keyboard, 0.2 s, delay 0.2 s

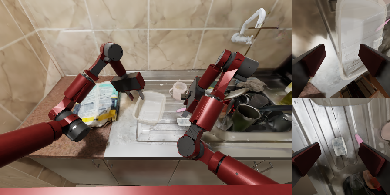R 192 482 409, -20 98 8, 31 -1 95, 71. L -54 493 504, 38 92 -3, 88 -38 -28, 62. Base. Head 0 45. Camera 586, 0 70 71, 100 0 0

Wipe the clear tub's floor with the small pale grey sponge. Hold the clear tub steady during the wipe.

R> d5 f21 s2 q6 L> x1
